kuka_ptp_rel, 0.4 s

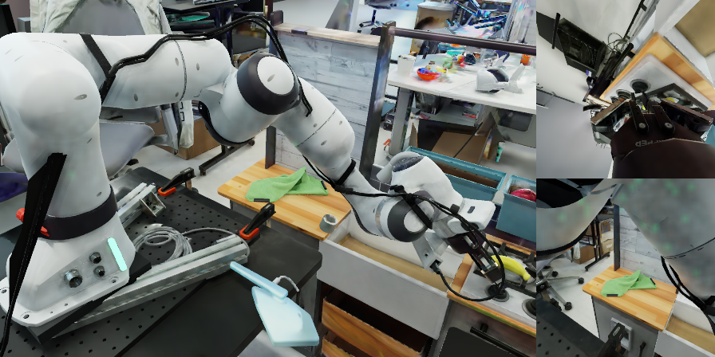R joints -12 96 -44 -62 26 176 26, 593 -577 50, 19 -66 -72, 82 52 -26, 18. Camera -227 -594 722, 66 54 -53, 63 -77 0

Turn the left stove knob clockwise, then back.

PTP_REL {A1 -0.45, A2 -0.41, A3 0.67, A4 -0.55, A5 -3.69, A6 1.13, A7 -10.89}
GRIP(17.6)
